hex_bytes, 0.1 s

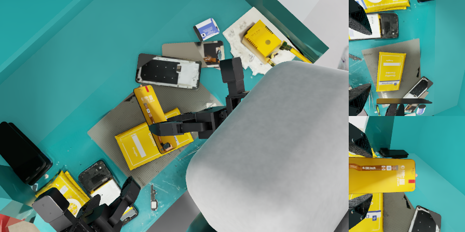R -33 1036 150, -83 55 5, 53 78 33, 70. L -128 1028 14, 15 79 59, 79 -45 41, 90. Camera 1154, 0 99 16, 100 0 0

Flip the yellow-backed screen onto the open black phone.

8537D17C39687DD7DF68788D8EF8A960B85C79C059
